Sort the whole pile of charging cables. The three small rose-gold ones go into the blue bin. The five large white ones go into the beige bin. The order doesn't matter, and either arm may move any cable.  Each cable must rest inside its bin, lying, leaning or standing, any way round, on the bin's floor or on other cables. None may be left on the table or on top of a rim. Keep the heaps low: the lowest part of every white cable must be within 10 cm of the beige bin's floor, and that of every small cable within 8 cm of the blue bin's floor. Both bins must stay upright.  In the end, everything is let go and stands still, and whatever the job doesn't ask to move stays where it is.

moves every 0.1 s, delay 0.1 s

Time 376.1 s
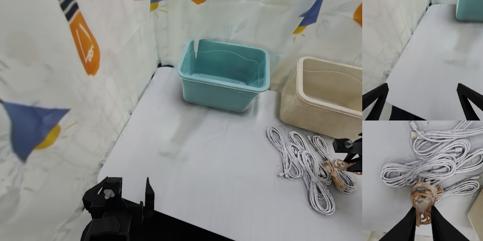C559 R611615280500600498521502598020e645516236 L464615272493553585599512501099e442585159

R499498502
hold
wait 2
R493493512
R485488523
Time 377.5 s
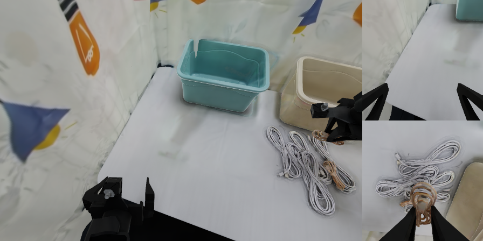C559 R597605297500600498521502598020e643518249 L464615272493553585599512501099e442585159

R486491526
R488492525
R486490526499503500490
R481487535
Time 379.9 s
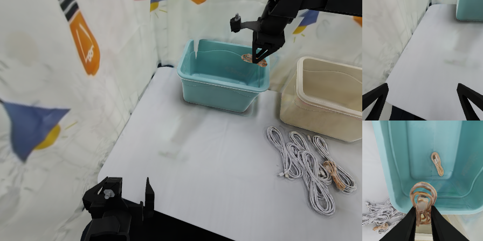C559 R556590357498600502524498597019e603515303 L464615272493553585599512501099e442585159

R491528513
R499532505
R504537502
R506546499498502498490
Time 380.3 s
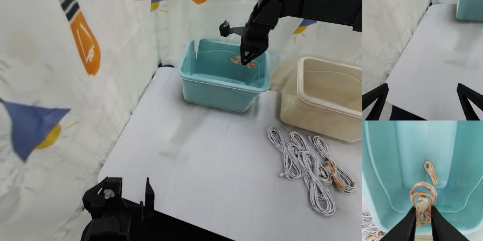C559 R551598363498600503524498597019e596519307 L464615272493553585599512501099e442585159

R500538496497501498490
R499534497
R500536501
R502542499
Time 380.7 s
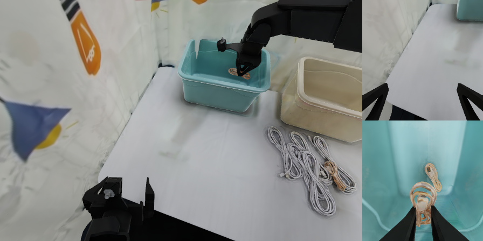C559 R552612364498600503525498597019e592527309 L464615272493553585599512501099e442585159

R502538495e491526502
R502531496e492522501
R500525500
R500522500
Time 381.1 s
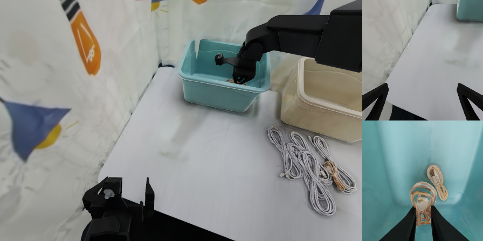C559 R554624363500600501525499597019e589535309 L464615272493553585599512501099e442585159

R499521498
R500520497
R501517497
R500515498
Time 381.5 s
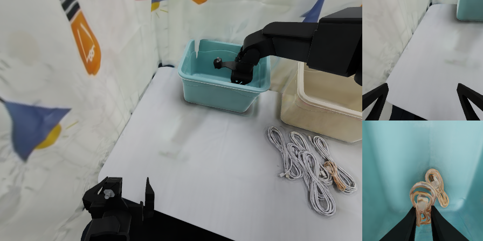C559 R553629363499600502525498597019e587538310 L464615272493553585599512501099e442585159

R500514497
R500515497
R500515496
R500513497
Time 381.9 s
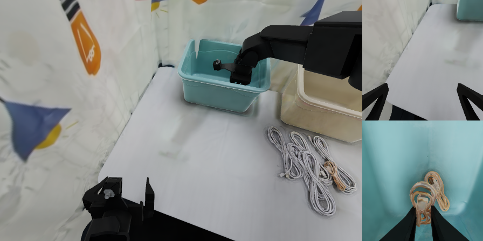C559 R553632364499600502525498597019e585539310 L464615272493553585599512501099e442585159

R500511496499500499519
R500509497499500499519
R500508496499500499516
R500508496
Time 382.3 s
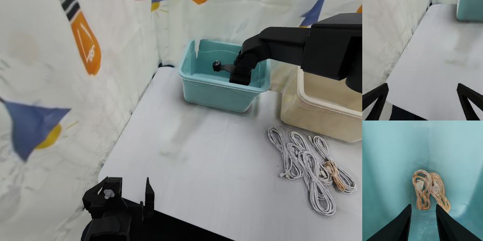C559 R553633364499600502525498597035e585540310 L464615272493553585599512501099e442585159

R500508496
R500508495
R500507496
R500504498
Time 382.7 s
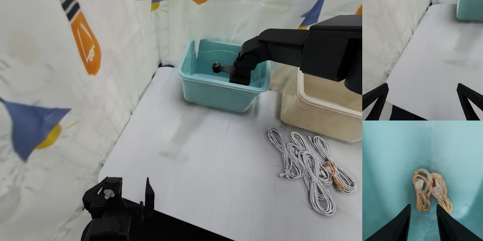C559 R553634363499600502525499597036e584541310 L464615272493553585599512501099e442585159

hold
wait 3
R500481500
R500461500
R497441502501499503500
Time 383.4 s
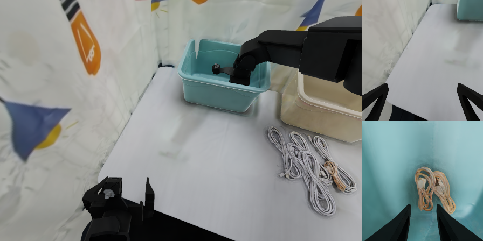C559 R553633361502600499526500597036e585539310 L464615272493553585599512501099e442585159

R503431507502500502500
R504431503503500502500
R502435497502500502500e529471487
R512446481501506502500e542477477
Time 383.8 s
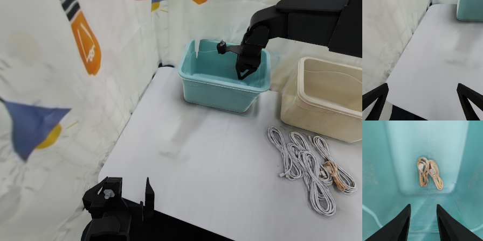C559 R554610362502600500527500596036e594527307 L464615272493553585599512501099e442585159

R521456471502512503500
R527473463501510502500
R523486465501509502500
R517492466500509502500
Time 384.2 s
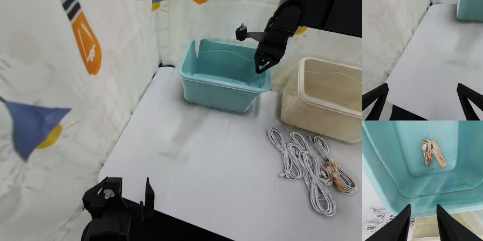C559 R564597353502600501544498590036e610521298 L464615272493553585599512501099e442585159

R509493475500504502500e518487483
R512494476500505502500e518486481
R521493473500509499500
R525494465500511501500
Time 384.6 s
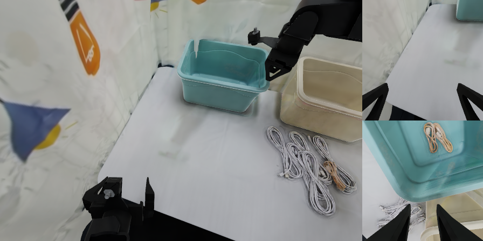C559 R568596345501600501553499585036e617518292 L464615272493553585599512501099e442585159

R517495475500507502500
R514496474499506502500
R516496472500509501500
R523496464499510501500e523491467
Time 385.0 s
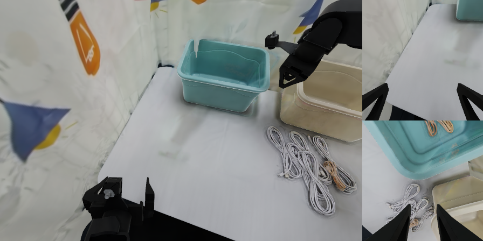C559 R577595335501600502566499575036e626517282 L464615272492553585599512501099e442585159

R517497474499507501500e515490476
R514496476500507500500
R516495474501510501500
R522495466501511502500
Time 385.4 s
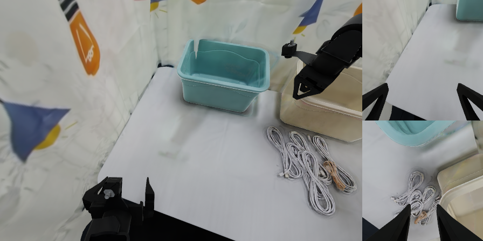C559 R584596327502600500574499567036e632516274 L464615272493553585599512501099e442585159

R517497475500508501500
R512501475500507501500
R514503473500509501500
R522506464499511502500
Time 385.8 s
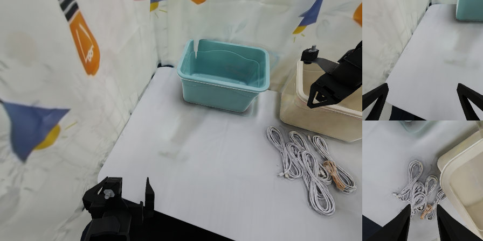C559 R592596317501600501584498554036e638515263 L464615272492553585599512501099e442585159

R516506473499508501500
R512507475499507501500
R512509474500509501500
R521513465499512501500
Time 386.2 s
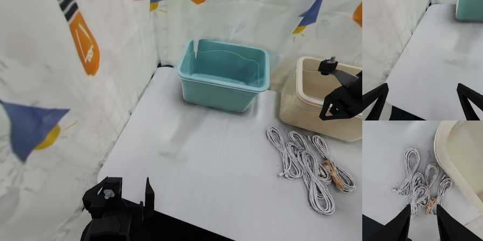C559 R599599309501600502591499542036e641516253 L464615272493553585599512501099e442585159

R514509473498508501500
R512510477498508501500
R512514477500510501500
R517519467498512501500
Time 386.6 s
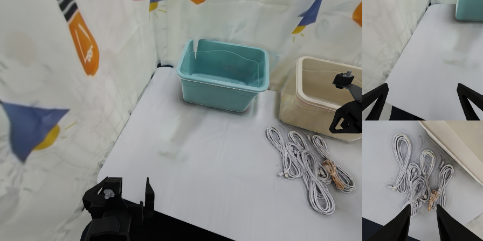C559 R606604301501600502596499529036e644516245 L464615272493553585599512501099e442585159

R512513472498508501500
R511512477499508501500
R512515477500510501500
R516520469498512501500
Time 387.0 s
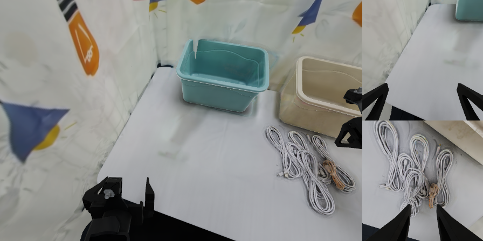C559 R612611294501600502599499516036e645516240 L464615272493553585599512501099e442585159

R513514475498509501500
R512510481498507500500
R513509485500508500500
R514510483499508500500
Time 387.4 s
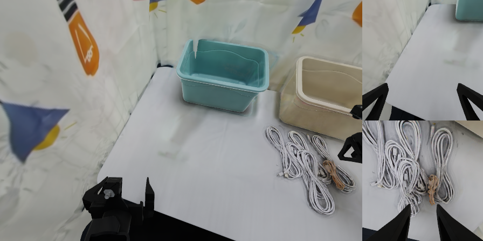C559 R615616287500600501600500507036e645516237 L464615272493553585599512501099e442585159

R513508484498507500500
R510506488499506500500
R509504490500505500500
R508503489499505500500
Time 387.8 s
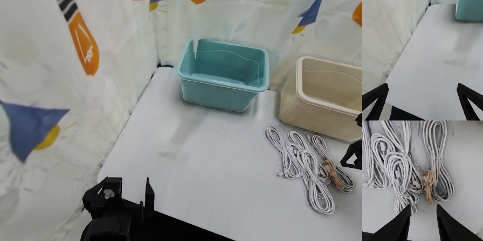C559 R619620283499600501600501499036e645516236 L464615272493553585599512501099e442585159

R508503490499505500500
R508504491500504500500
R508504490500504500500
R507502490499504500500
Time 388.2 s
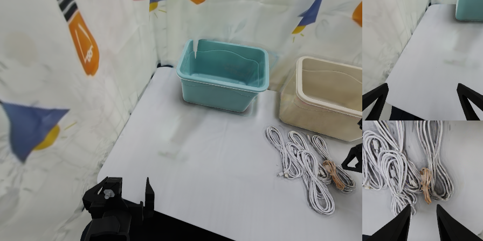C559 R620622281500600501600501495036e645516236 L464615272493553585599512501099e442585159

R505500493499503500500
R504498496
R504498496
R504498496
R504498496
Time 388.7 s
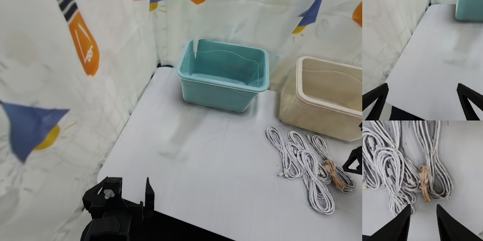C559 R621623280500600500600500494036e645516235 L464615272493553585599512501099e442585159

R502499497
hold
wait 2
R500512499500498500500
R500524499500496500500
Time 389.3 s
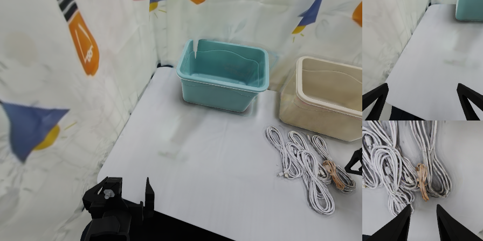C559 R622622279500600500600500492036e645516234 L464615272493553585599512501099e442585159

R500529497498496500500
R496526502498496500500
R497522503
R498520502
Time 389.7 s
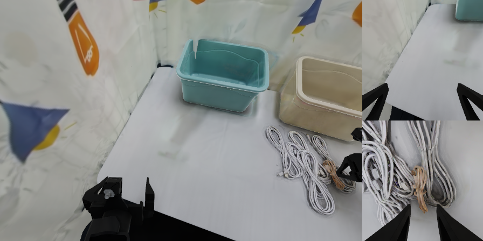C559 R622632278500600501600500495036e645520241 L464615272493553585599512501099e442585159

R498519501e498514511
R498518502e498515509
R497511505
R496502511
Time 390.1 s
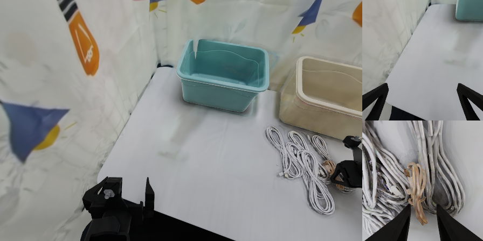C559 R623639275500600498600500495036e644524245 L464615272493553585599512501099e442585159

R495500508
R494500507
R495500507
R494500507
R495500506501498501463
R497500504501499501463
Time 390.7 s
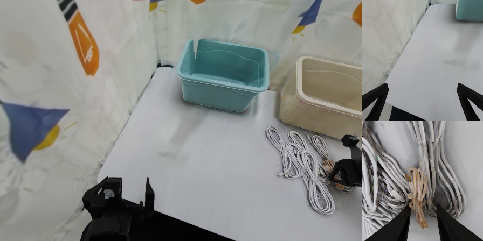C559 R623640276500600498600500496029e644525246 L464615272493553585599512501099e442585159

R499500503501500500478
R499500502501500500484
R498500502501500500484
R498500502501500500484
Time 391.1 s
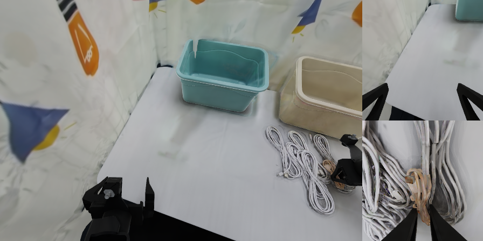C559 R622640277500600498600500497017e644525246 L464615272493553585599512501099e442585159

R498487502
R498473502
R498460502501496501487
R500453503502492501492
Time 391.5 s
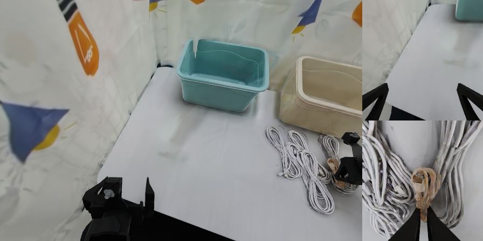C559 R622635277501600497600499499009e644522243 L464615272493553585599512501099e442585159

R499451501503488501492
R497449501503484501492
R498466501502491501492
R499486502
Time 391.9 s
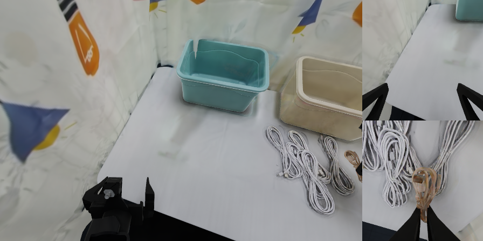C559 R622619277500600497599500517009e645514230 L464615272493553585599512501099e442585159

R497497499
R497498498
R497498498
R497498498
R497498499
R498499500
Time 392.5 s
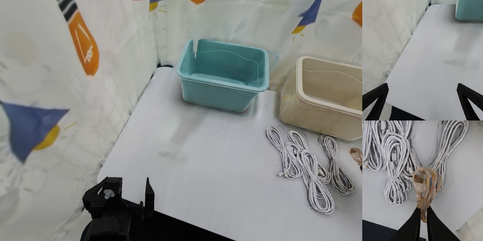C559 R622616278500600499598500518009e645513228 L464615272493553585599512501099e442585159

hold
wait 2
R491494510501497500492
R481489520501493500492
R477489525502491500492
